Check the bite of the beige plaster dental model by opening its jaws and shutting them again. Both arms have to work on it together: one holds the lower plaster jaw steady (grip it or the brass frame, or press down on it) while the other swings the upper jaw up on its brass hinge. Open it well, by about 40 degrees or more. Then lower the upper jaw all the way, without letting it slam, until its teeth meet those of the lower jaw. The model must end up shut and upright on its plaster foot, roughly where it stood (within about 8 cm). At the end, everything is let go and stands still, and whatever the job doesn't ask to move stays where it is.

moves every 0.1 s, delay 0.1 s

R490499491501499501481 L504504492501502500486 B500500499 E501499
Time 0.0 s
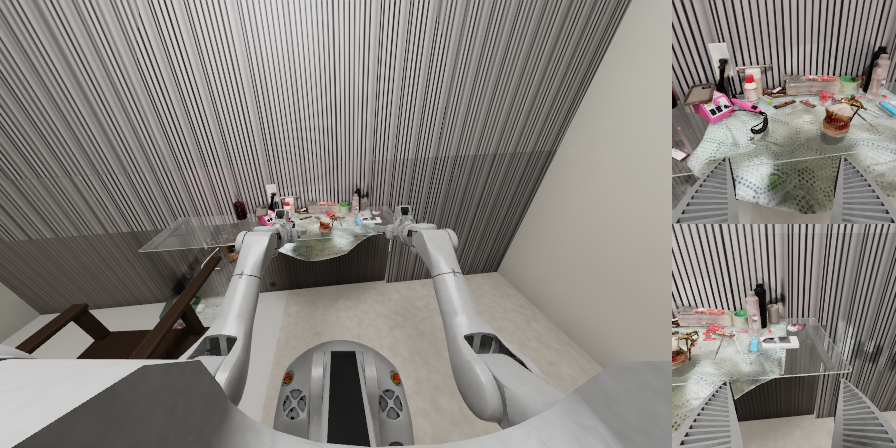C531 R562616440498545589600500503119e554594282 L450620437498547588600504500119e438595282 E500530

R481498483502497503481 L508507484502504499486
R465500471503495505492 L514514473504508498494
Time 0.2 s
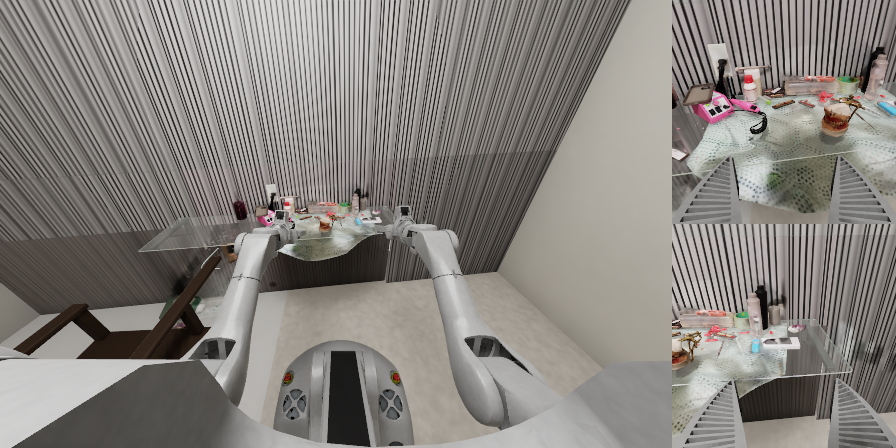C531 R560615438496543590600501504103e553596280 L451620435499546589600504499108e438596279 E500530

R454501462504493507500 L517518466505510498500
R449504459505492508500 L516521462505510499500
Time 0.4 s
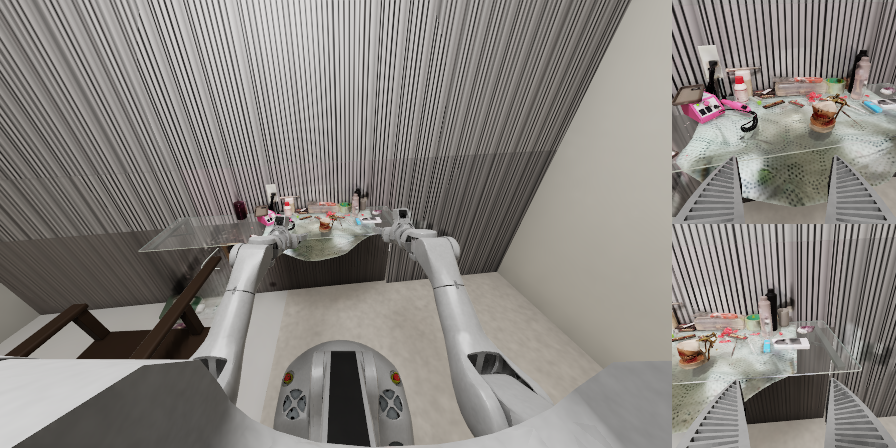C531 R553614433492541591600504507099e552598273 L455622430506543590600502493104e436598272 E500530

R451506460505493508500 L516519463505510499500
R451508462504493508500 L516517466505510499500
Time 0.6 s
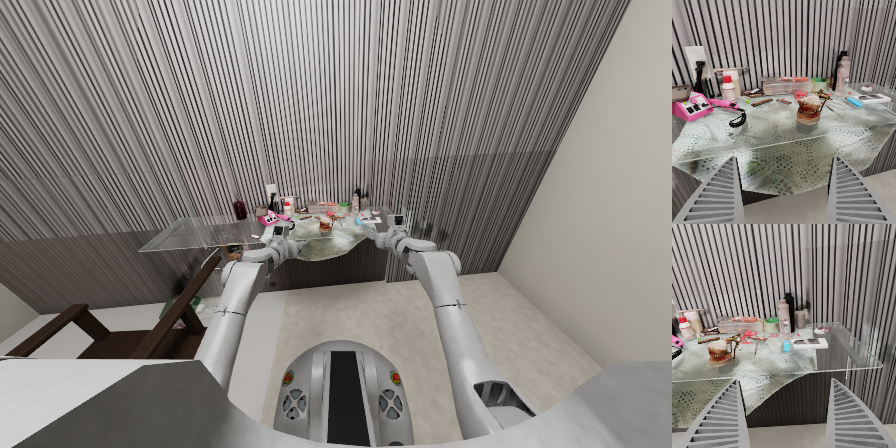C531 R543614425485536592599509513099e550600264 L458626423513539591599501485104e433600263 E500530

R451508464504492508500 L516516467505510498500
R451510466504492508500 L516514469505511498500
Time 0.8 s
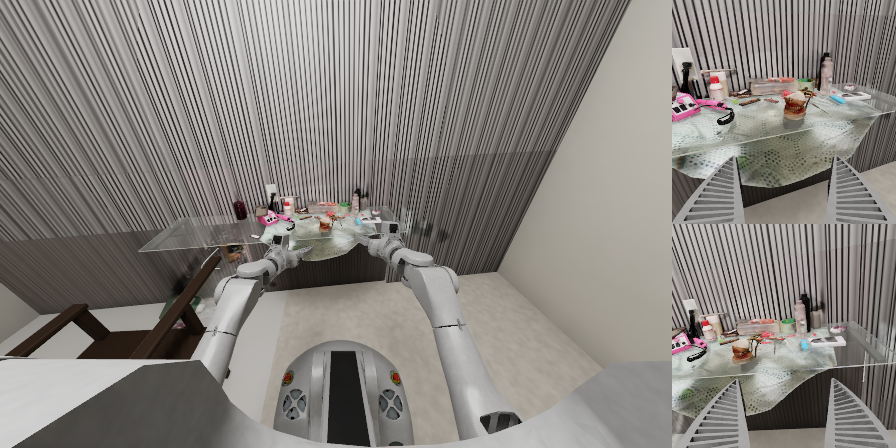C531 R533615418478532592597514518099e548602256 L462628416520535591598501478104e430601256 E500530

R452511467505493508500 L516514471505511499500
R452513469505493507500 L515513474505510499500
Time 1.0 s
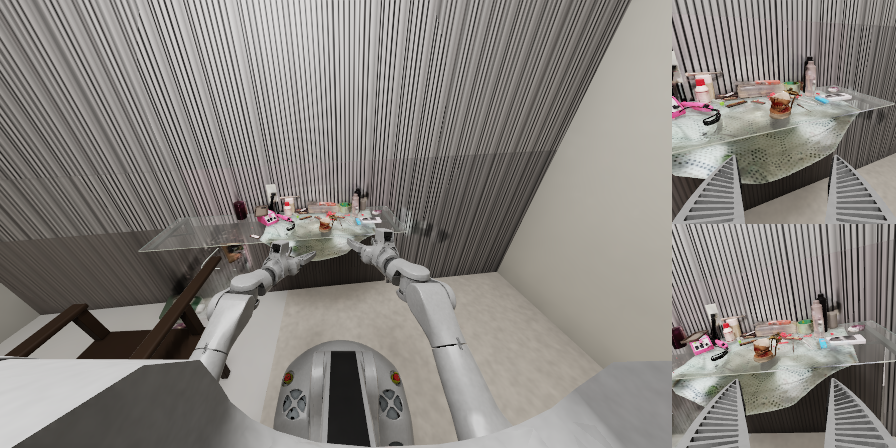C531 R524616412471527592595518524099e547602248 L466630410528531591596501471104e428601250 E500530

R452517471504493507500 L516512475505510498500
R458516476503494507500 L514509479505509498500
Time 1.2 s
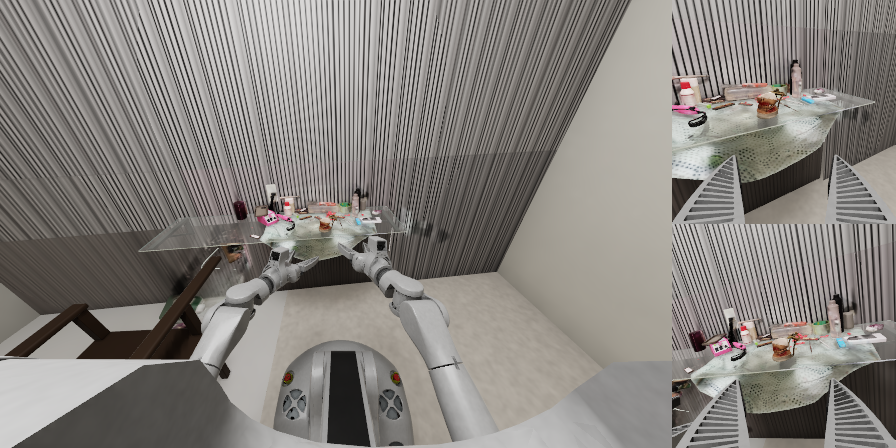C531 R514618406466522591593521530099e546602242 L469632405535527590593501464104e426600246 E500530

R464515480503494506500 L511507483504507499500
R473511485502496505500 L508504488503505499500
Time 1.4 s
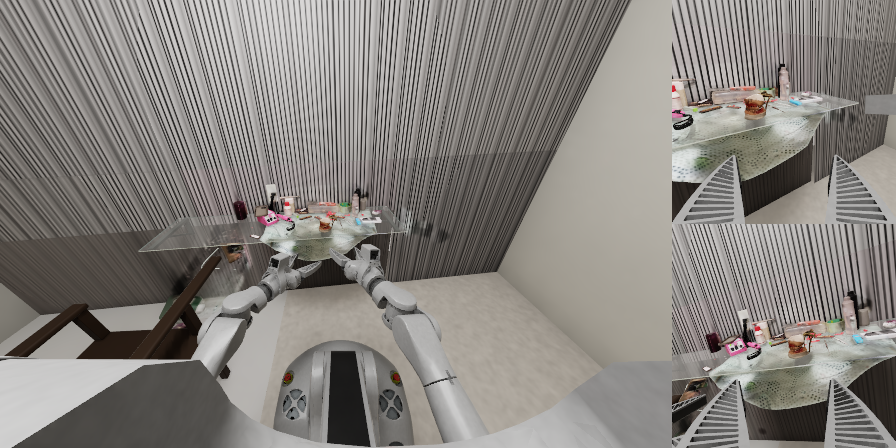C531 R506621402461518590591524534099e545601238 L472634402541524588591501458104e425600244 E500530

R480509489501497503500 L506503491502504499500
R488504494e504501498 L503502495
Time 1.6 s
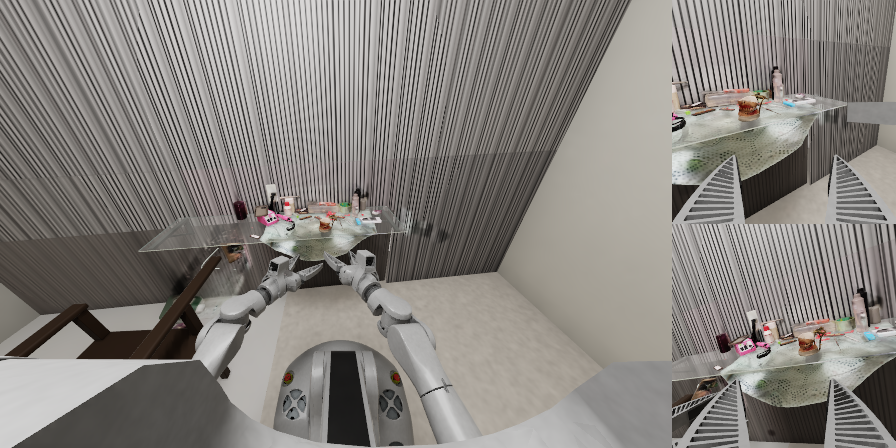C531 R501623399458516589589526537099e545601237 L474634399544522587589501455104e424599243 E500530

R495502497e505501499 L501501498
hold
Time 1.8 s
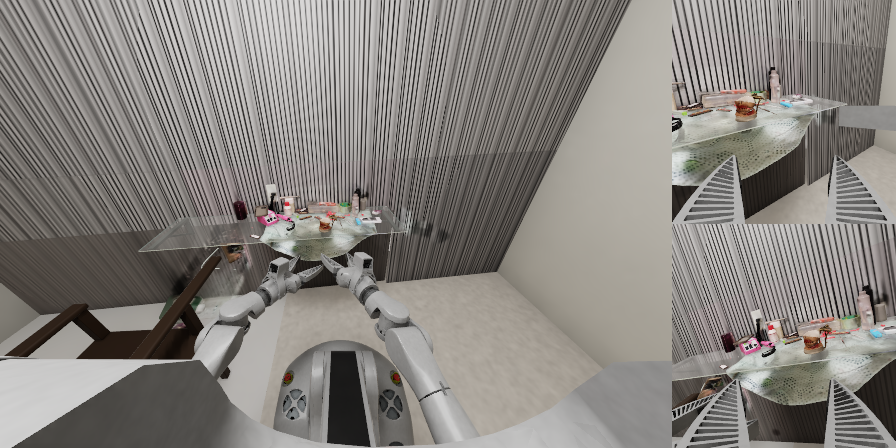C531 R499624398457516589588527538099e546601236 L474635399544521587589502454104e424599243 E500530

hold
B504504496
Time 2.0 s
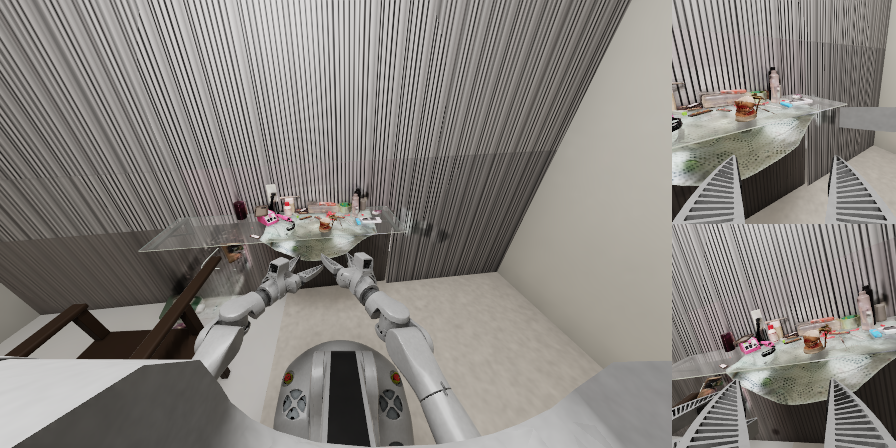C531 R499624398457516589588527538099e546601236 L474635399545521587589501454104e424599243 E500530

B507507493
B511511490
B513514489
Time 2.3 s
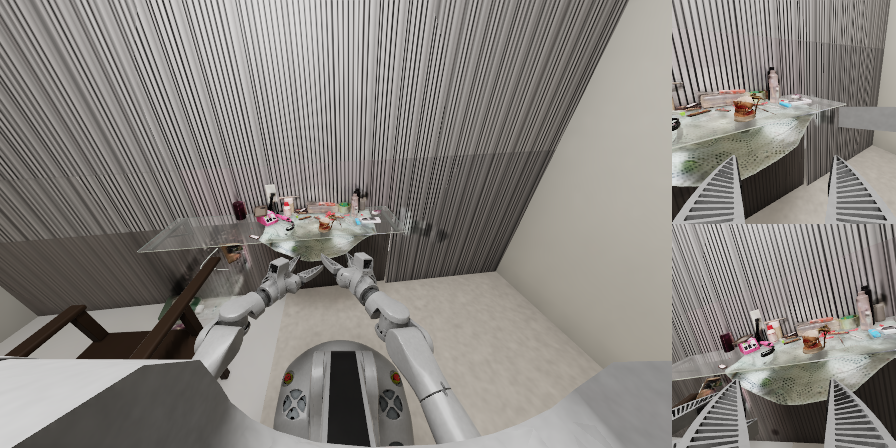C531 R499624398457516589588527538099e546601236 L474635399545521587589501454104e424599243 E500530

B515515489
B515516488
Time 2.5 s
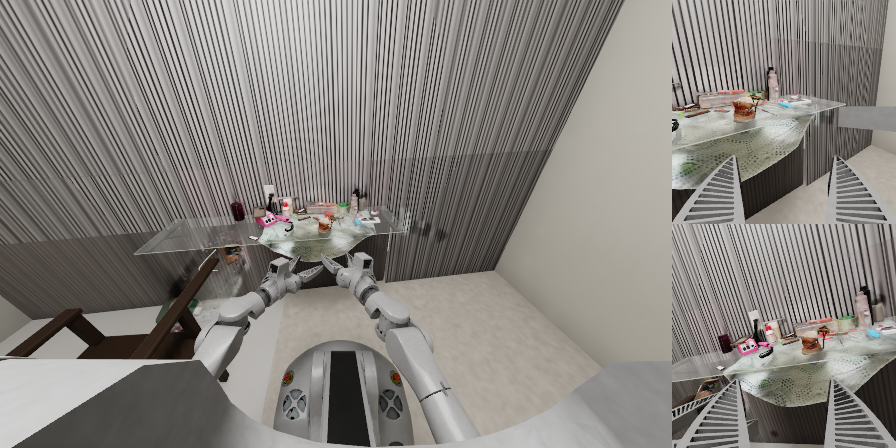C531 R499624398457516589588527538099e546601236 L474635399545521587589501454104e424599243 E500530

B515516488
B515516488
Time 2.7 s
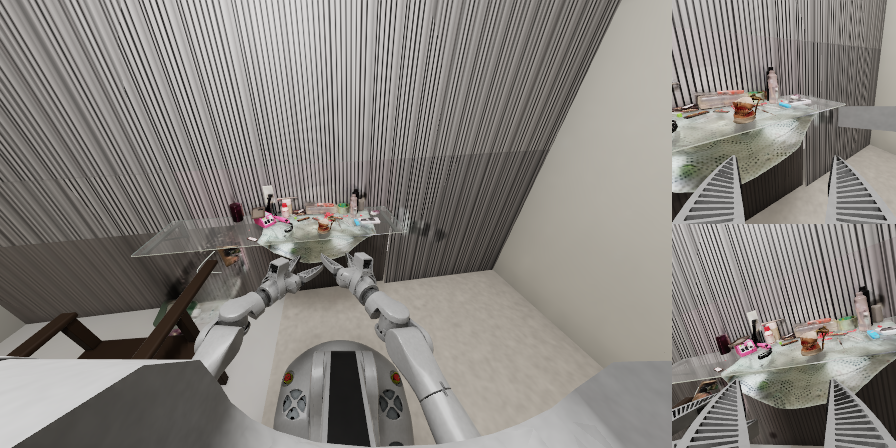C531 R499624398457516589588527538099e546601236 L474635399545521587589501454104e424599243 E500530

B516516489
B516517489
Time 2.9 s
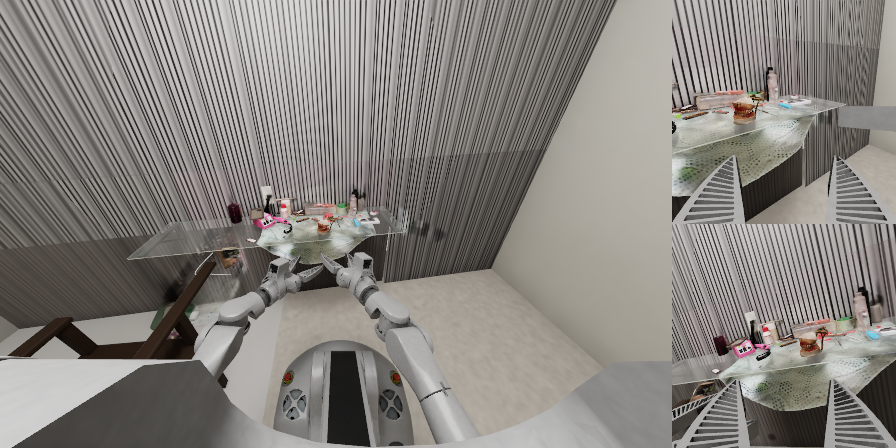C531 R499624398457516589588527538099e546601236 L474635399545521587589501454104e424599243 E500530

B516517489
B516517488
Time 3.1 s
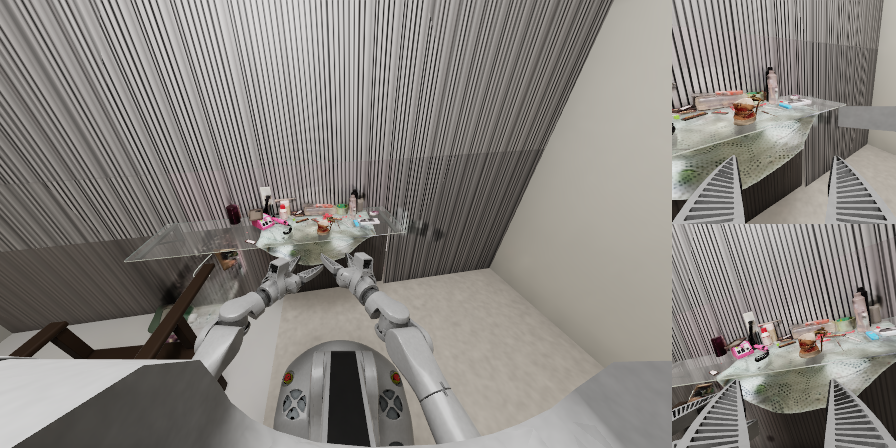C531 R499624398457516589588527538099e546601236 L474635399545521587589501454104e424599243 E500530

B515517488
B515516488
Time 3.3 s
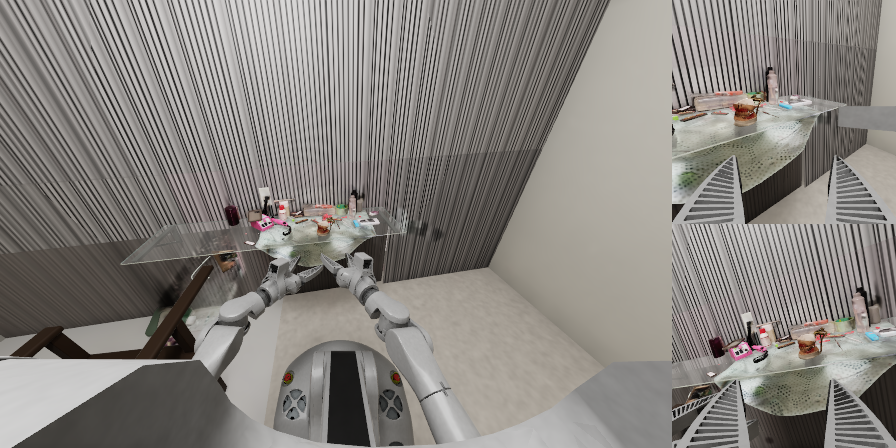C531 R499624398457516589588527538099e546601236 L474635399545521587589501454104e424599243 E500530

B515516488
B515516489
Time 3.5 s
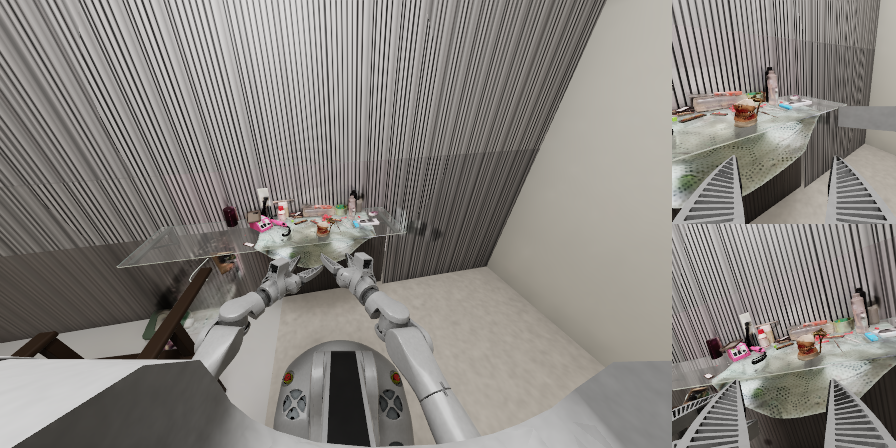C531 R499624398457516589588527538099e546601236 L474635399545521587589501454104e424599243 E500530

B515516489
B516516489
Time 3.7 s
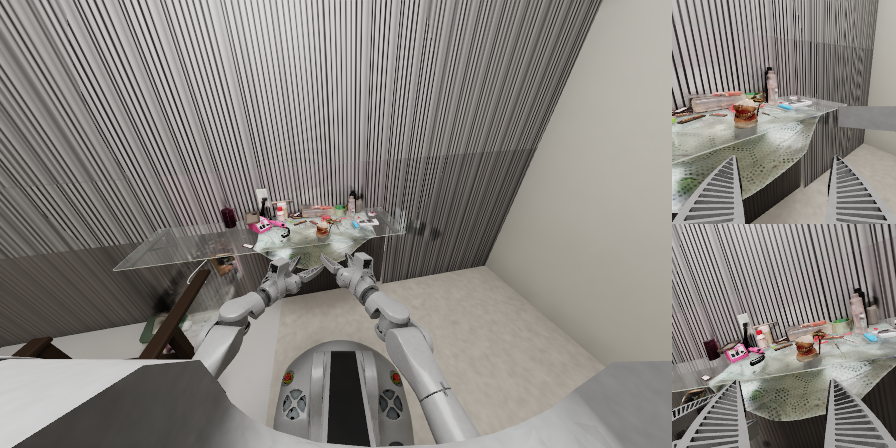C531 R499624398457516589588527538099e546601236 L474635399545521587589501454104e424599243 E500530

B516516489
B516517488
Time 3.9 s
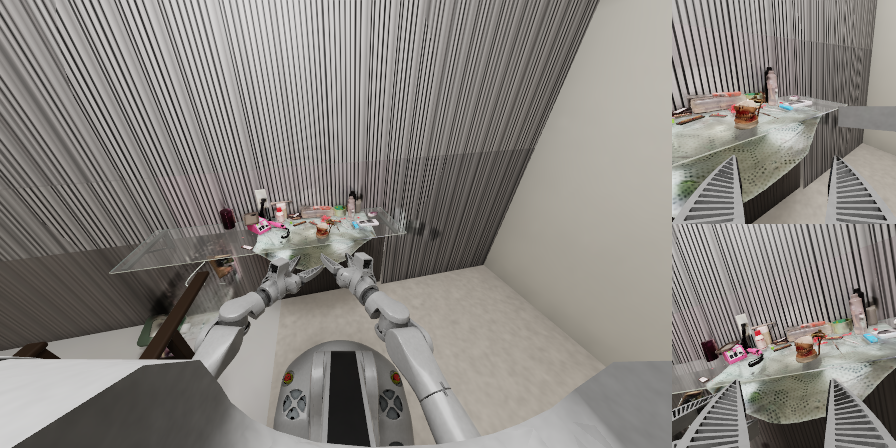C531 R499624398457516589588527538099e546601236 L474635399545521587589501454104e424599243 E500530

B516517488
B515517488
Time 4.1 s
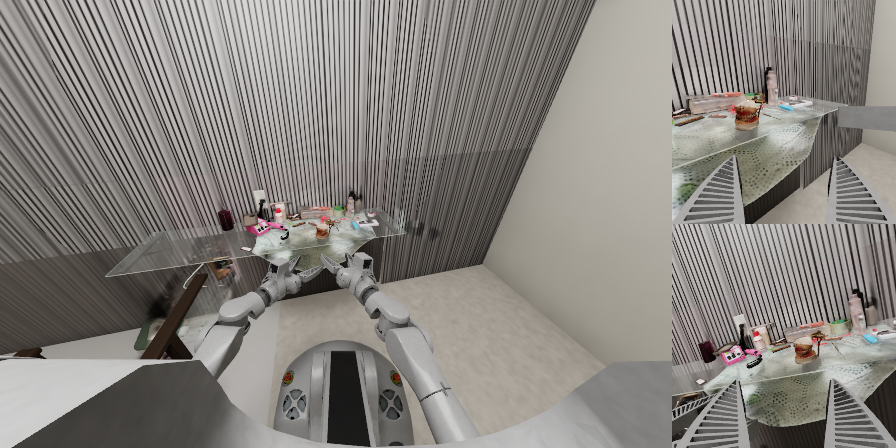C531 R499624398457516589588527538099e546601236 L474635399545521587589501454104e424599243 E500530

B515517488
B515516489
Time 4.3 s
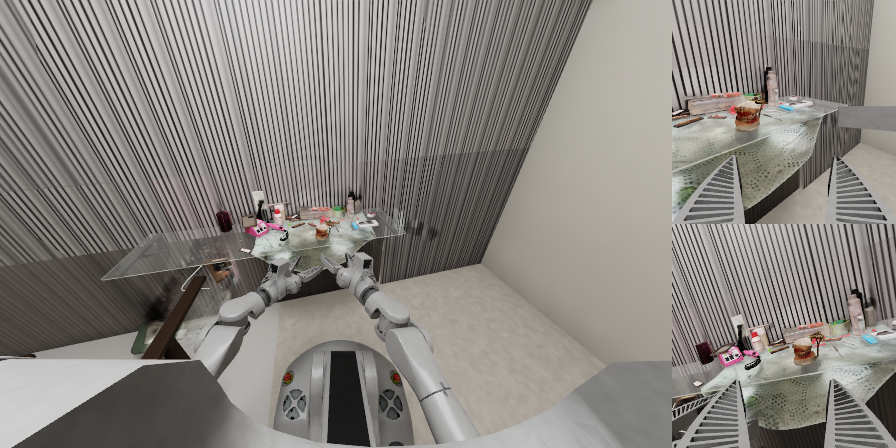C531 R499624398457516589588527538099e546601236 L474635399545521587589501454104e424599243 E500530

B515516489
B515516489
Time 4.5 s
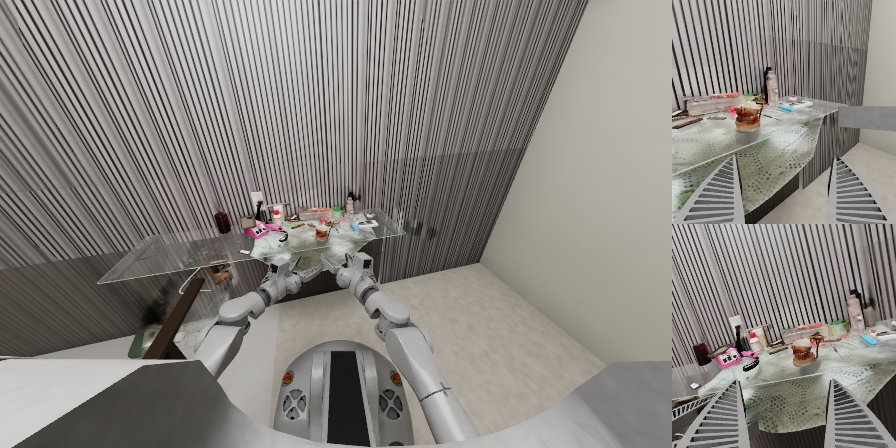C531 R499624398457516589588527538099e546601236 L474635399545521587589501454104e424599243 E500530

B515516488
B515517488
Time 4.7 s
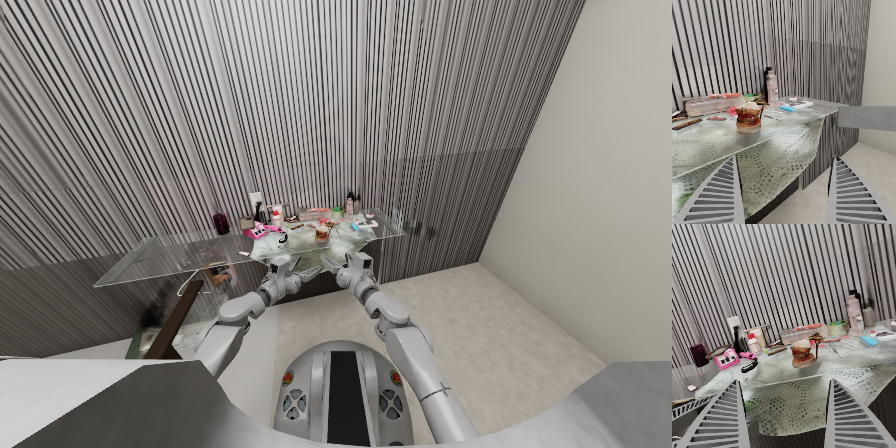C531 R499624398457516589588527538099e546601236 L474635399545521587589501454104e424599243 E500530

B515517488
B515517489
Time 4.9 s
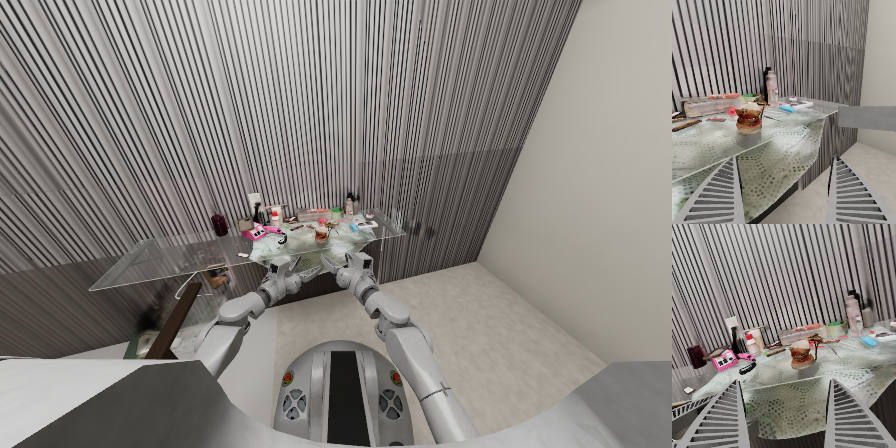C531 R499624398457516589588527538099e546601236 L474635399545521587589501454104e424599243 E500530

B516517489
B516516489
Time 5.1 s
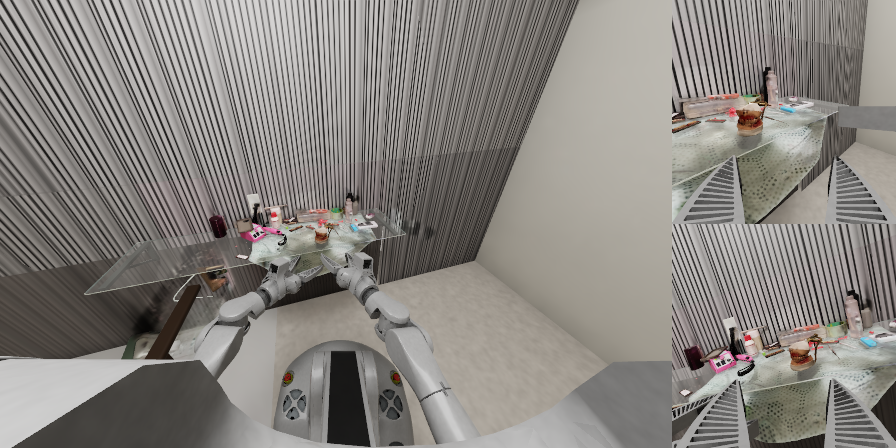C531 R499624398457516589588527538099e546601236 L474635399545521587589501454104e424599243 E500530

B516516488
B515516488
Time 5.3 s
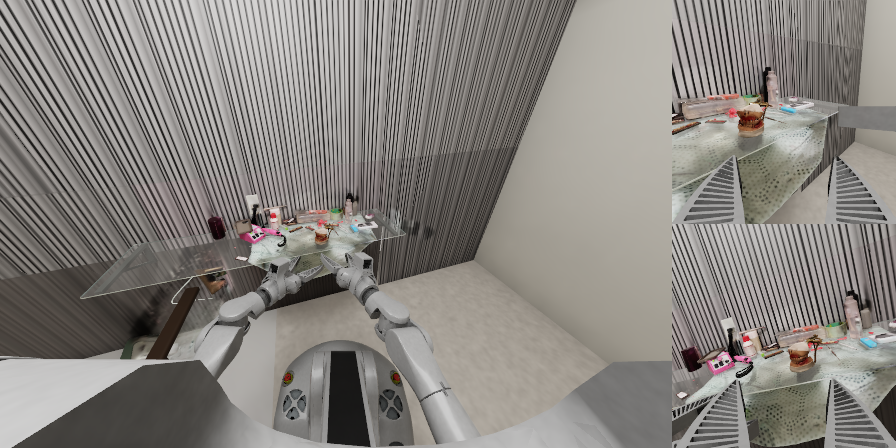C531 R499624398457516589588527538099e546601236 L474635399545521587589501454104e424599243 E500530

B515517488
B515517489
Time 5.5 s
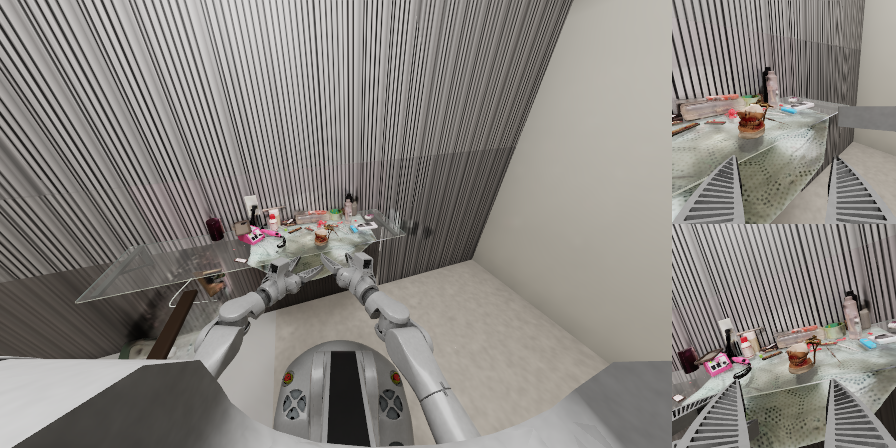C531 R499624398457516589588527538099e546601236 L474635399545521587589501454104e424599243 E500530

B515517489
B515517489
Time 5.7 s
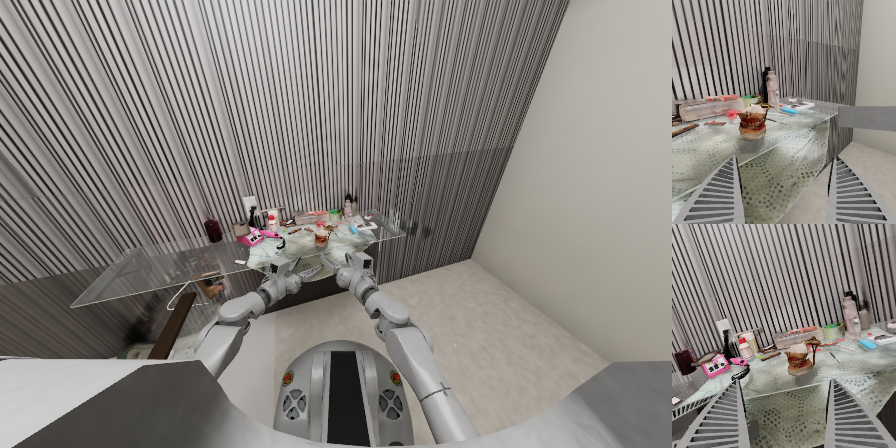C531 R499624398457516589588527538099e546601236 L474635399545521587589501454104e424599243 E500530

B515516488
B515516488
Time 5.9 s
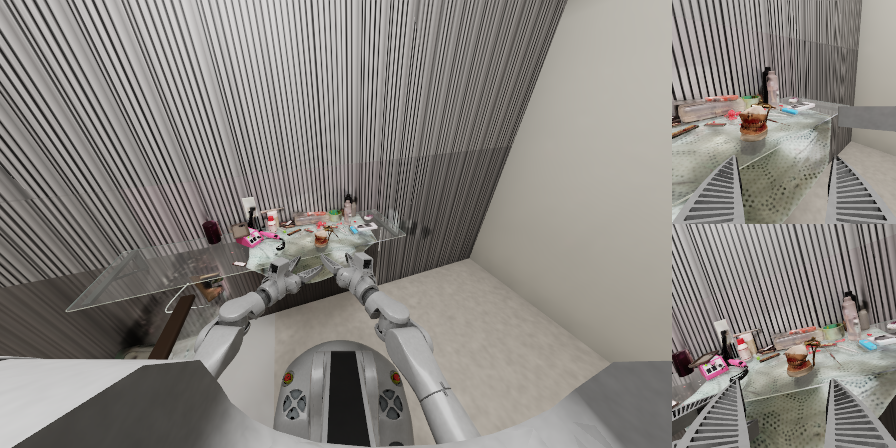C531 R499624398457516589588527538099e546601236 L474635399545521587589501454104e424599243 E500530

B515516488
B515517489
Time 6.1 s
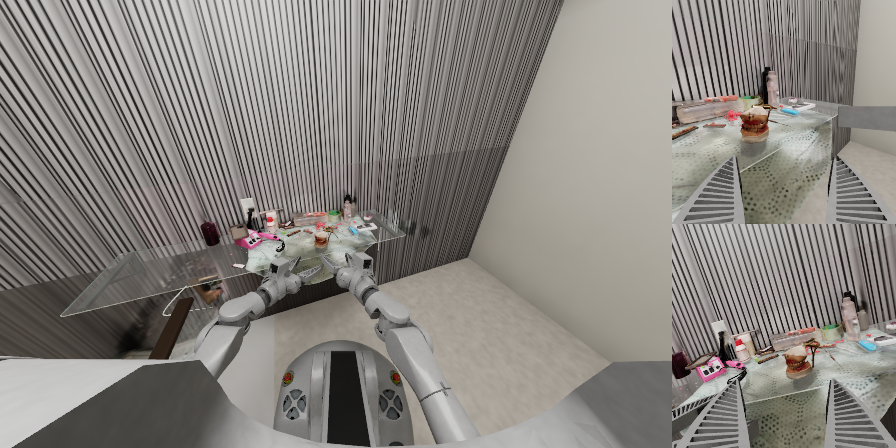C531 R499624398457516589588527538099e546601236 L474635399545521587589501454104e424599243 E500530

B515517489
B515517489
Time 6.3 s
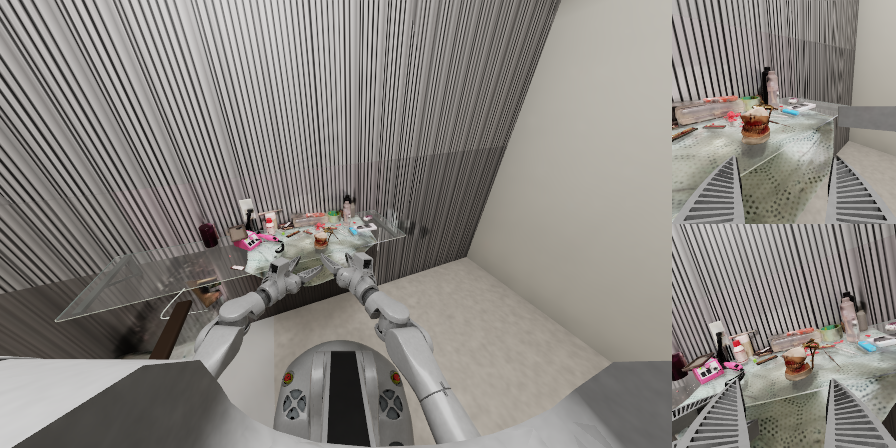C531 R499624398457516589588527538099e546601236 L474635399545521587589501454104e424599243 E500530

B515517488
B515517488
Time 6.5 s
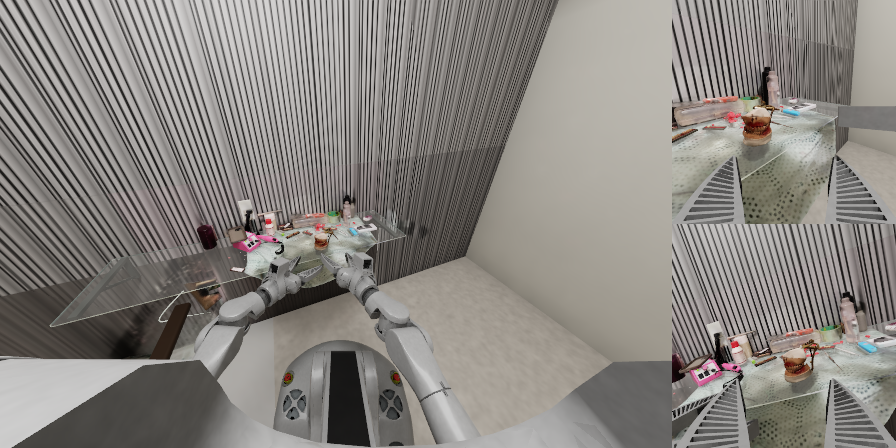C531 R499624398457516589588527538099e546601236 L474635399545521587589501454104e424599243 E500530

B515516488
B515516489
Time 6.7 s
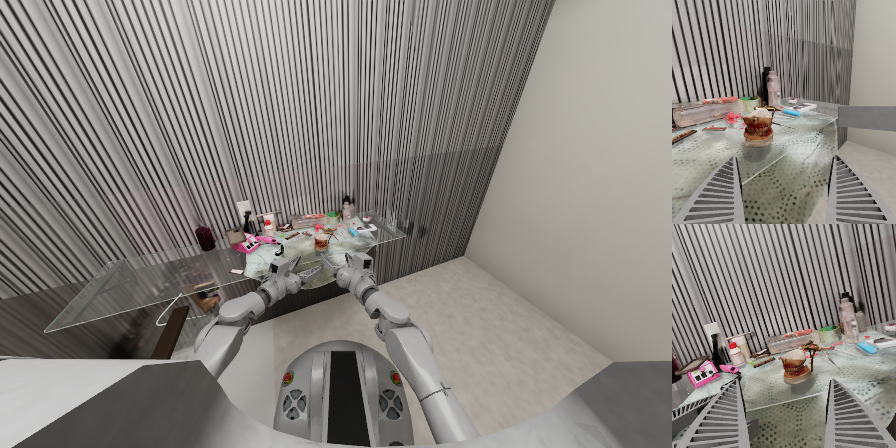C531 R499624398457516589588527538099e546601236 L474635399545521587589501454104e424599243 E500530

B515516489
B515517489
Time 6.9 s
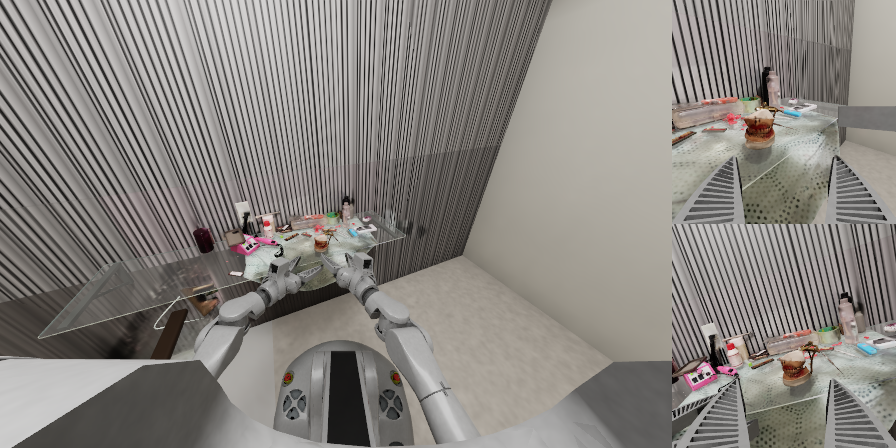C531 R499624398457516589588527538099e546601236 L474635399545521587589501454104e424599243 E500530

B515517488
B515517488
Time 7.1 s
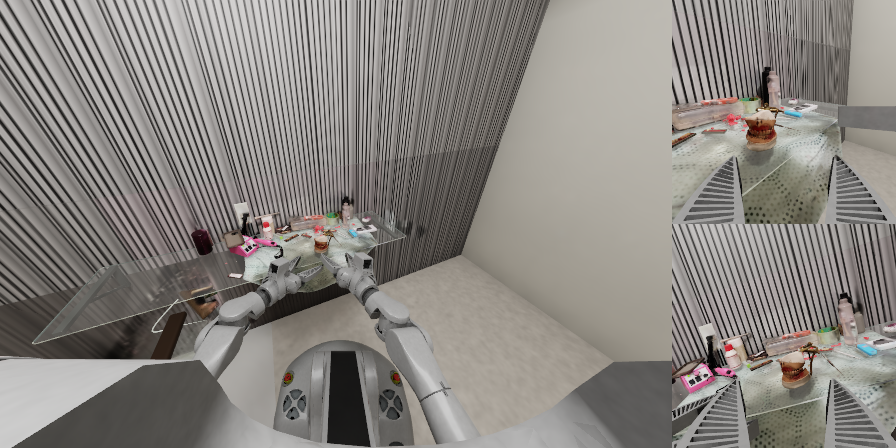C531 R499624398457516589588527538099e546601236 L474635399545521587589501454104e424599243 E500530

B515517488
B515517489
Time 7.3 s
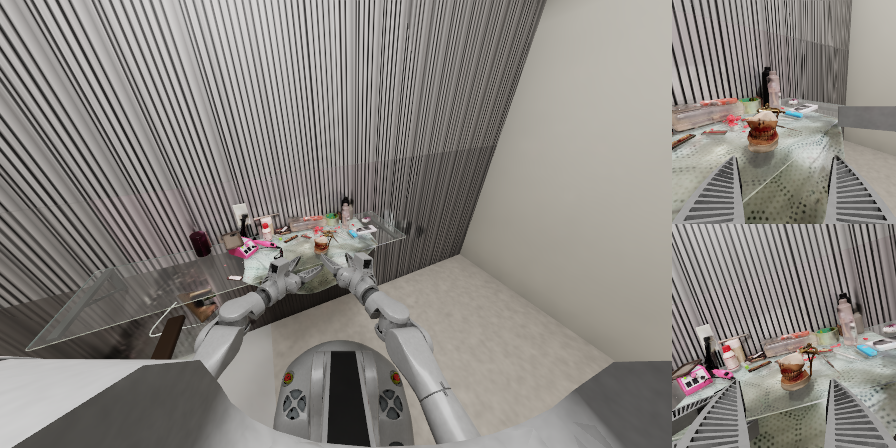C531 R499624398457516589588527538099e546601236 L474635399545521587589501454104e424599243 E500530

B515517489
B515517489
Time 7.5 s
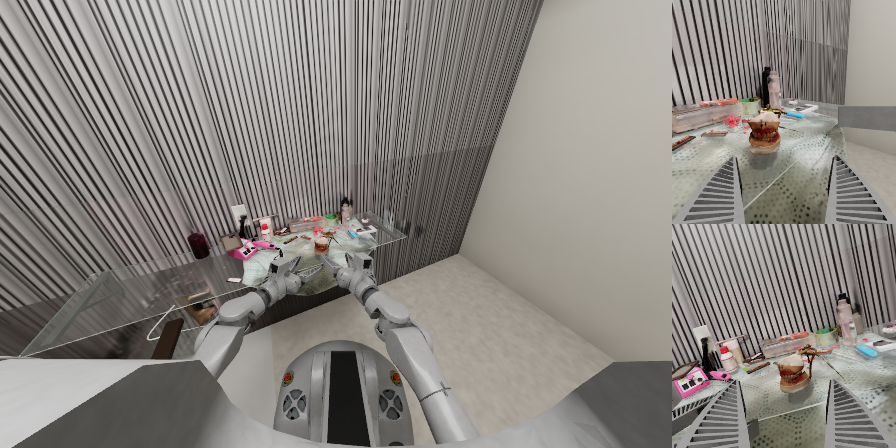C531 R499624398457516589588527538099e546601236 L474635399545521587589501454104e424599243 E500530

B515516488
B515516488
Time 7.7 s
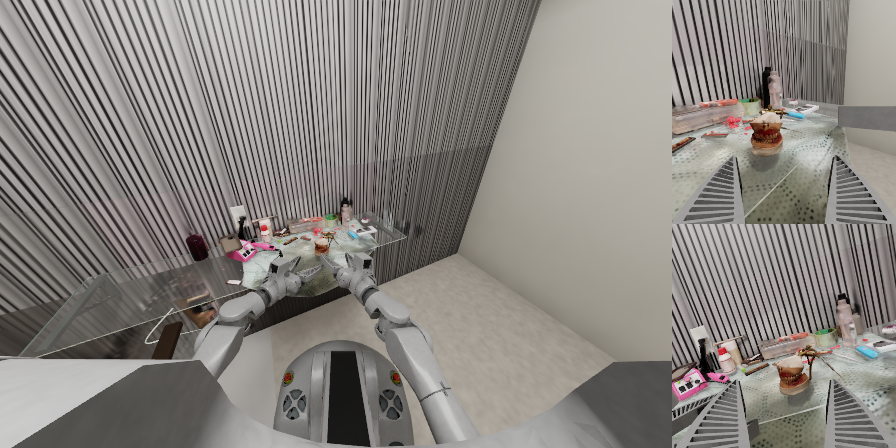C531 R499624398457516589588527538099e546601236 L474635399545521587589501454104e424599243 E500530

B515516488
B515517488
